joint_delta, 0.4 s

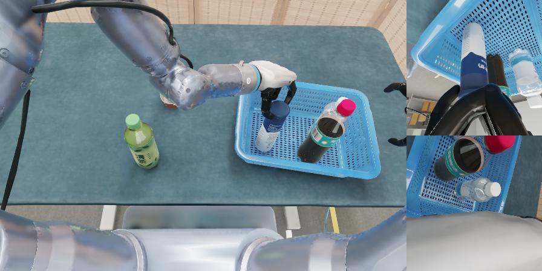R joints 2 -60 1 -97 -94 92 -10, 317 -399 216, 47 32 -83, 83 18 53, 96, tips -16 77 132, -24 158 132, -27 83 82, -42 84 70, -57 82 62. L joints -124 -87 10 -90 13 39 1, 355 -174 168, -42 -39 -82, 68 -73 0, 44, tips 17 94 119, 34 132 135, 32 80 79, 45 82 66, 61 82 59. Camera -12 -8 666, 51 1 -86, 4 -100 1

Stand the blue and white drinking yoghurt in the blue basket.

L505491502507505505501456t500500500i500500500
